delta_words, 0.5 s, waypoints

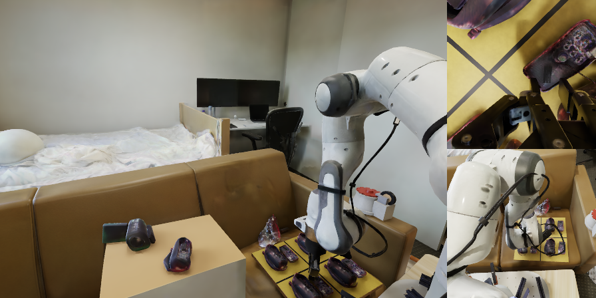R 331 674 652, 0 100 0, -33 0 -94, 25. Camera 776, 0 28 96, 100 0 0

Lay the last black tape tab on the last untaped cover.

R left 7 up 43 away 3 tipaway 0
